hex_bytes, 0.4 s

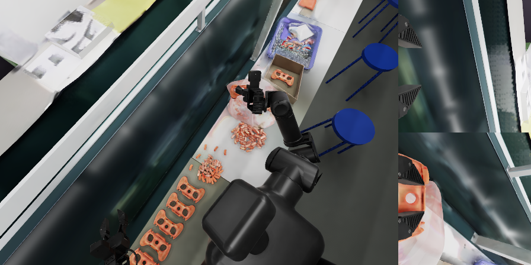R 243 874 582, -8 68 73, 99 0 11, 43. L -388 913 -69, -46 58 67, 82 0 57, 59. Camera 1018, 0 94 34, 100 0 0

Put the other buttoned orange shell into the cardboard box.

8A2AAE8B46FD7F38F2BE3800800800800800800723
